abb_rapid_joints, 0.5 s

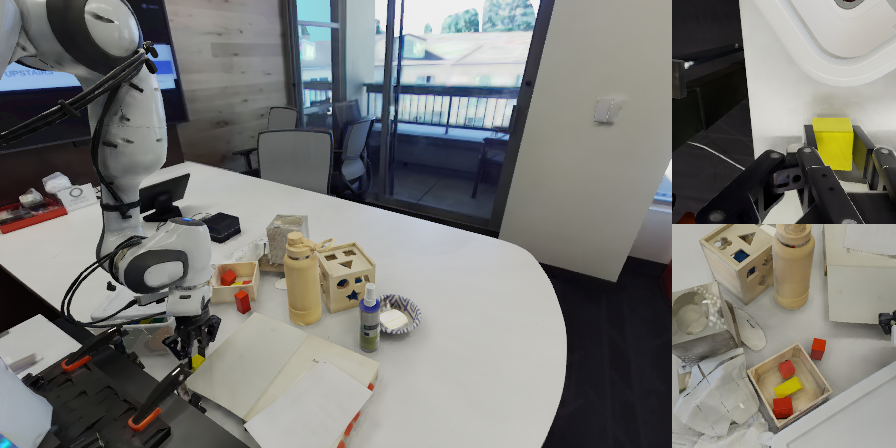R joints 7 45 1 -146 17 179 84, 317 31 29, -20 1 -98, 98 -7 -20, 31. Camera 16 -546 658, 77 46 -45, 50 -86 -2
MoveAbsJ [6.6,44.6,1.4,-146.5,16.9,179.5,83.6], vmax, fine, tool0;
g_MoveTo 31.4;

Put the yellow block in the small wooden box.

MoveAbsJ [10.0,31.5,-1.7,-150.1,14.0,169.4,81.2], vmax, fine, tool0;
g_MoveTo 0.0;
